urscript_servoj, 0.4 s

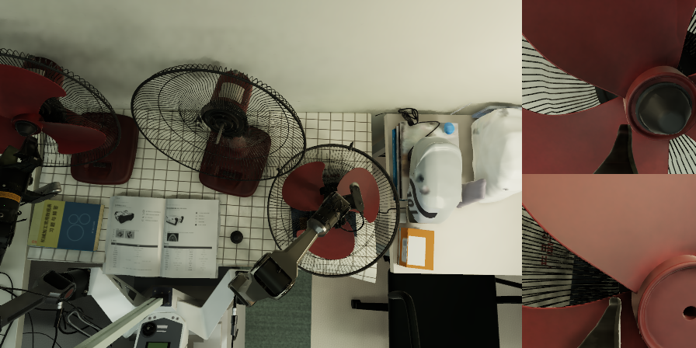R joints -43 107 -81 -4 61 34, 273 -585 116, 5 -16 -99, -97 -24 -1, 79. L joints -27 75 -92 42 54 114, 381 231 454, 92 13 -36, -27 89 -37, 63. Camera 210 -347 1213, 15 0 -99, 2 -100 0
servoj([-0.7459, 1.8722, -1.4211, -0.0785, 1.0589, 0.5949]) # right
rq_move(53) # right
servoj([-0.4795, 1.3130, -1.6081, 0.7365, 0.9502, 1.9847]) # left
rq_move(94) # left

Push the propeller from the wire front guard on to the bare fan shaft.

servoj([-0.7528, 1.8728, -1.4076, -0.0663, 1.0404, 0.5810]) # right
rq_move(52) # right
rq_move(93) # left
